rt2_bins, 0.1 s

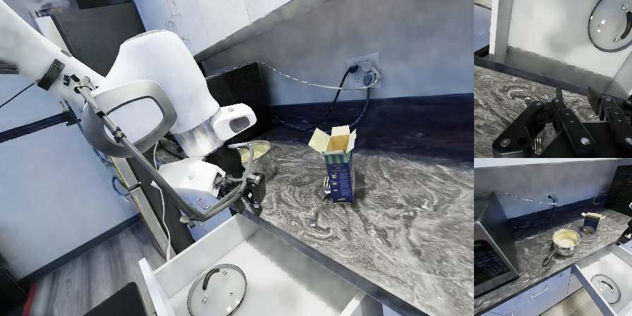R 460 -25 90, 19 3 -98, -29 96 -2, 41. Camera 270 -377 356, 46 81 -36, 77 -57 -30

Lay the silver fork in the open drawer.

0 146 122 121 129 125 128 153
